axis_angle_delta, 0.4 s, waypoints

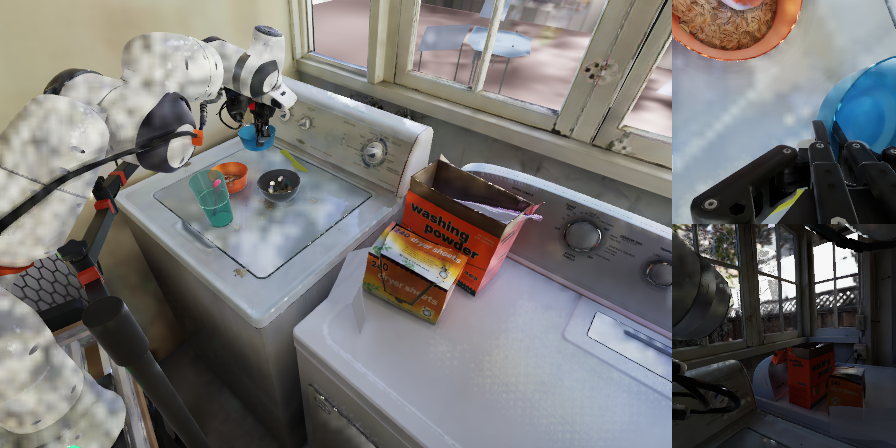R 608 520 110, -10 26 -96, 27 93 23, 3. Camera 235 -459 685, 41 62 -67, 83 -56 0

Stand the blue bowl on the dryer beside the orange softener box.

position: -3.4 -14.5 5.4; rotation: 0.00 0.42 -0.91 1.1; gripper: 0.0
